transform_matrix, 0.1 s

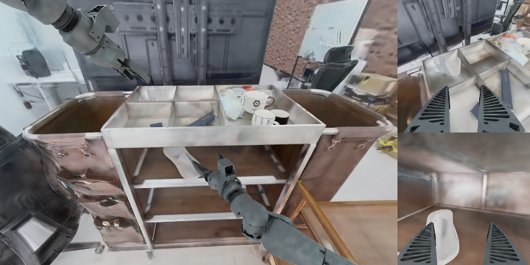R 589 -24 227, 92 34 -18, 35 -94 1, 118. L 643 232 579, 64 -30 -70, -42 -91 0, 70. Base. Camera 50 19 745, 83 -1 -56, -1 -100 0
right matrix: 0.171 0.347 0.922 0.589 0.069 -0.938 0.340 -0.024 0.983 0.006 -0.184 0.227; gripper: 0.118
left matrix: 0.638 -0.425 0.643 0.643 -0.299 -0.905 -0.301 0.232 0.710 0.000 -0.704 0.579; gripper: 0.070
base: 0.000 0.000 0.000

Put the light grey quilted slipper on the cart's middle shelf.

right matrix: 0.220 0.384 0.897 0.583 0.084 -0.923 0.374 -0.020 0.972 -0.007 -0.236 0.217; gripper: 0.120
left matrix: 0.638 -0.426 0.641 0.643 -0.301 -0.905 -0.302 0.232 0.709 0.000 -0.705 0.579; gripper: 0.071
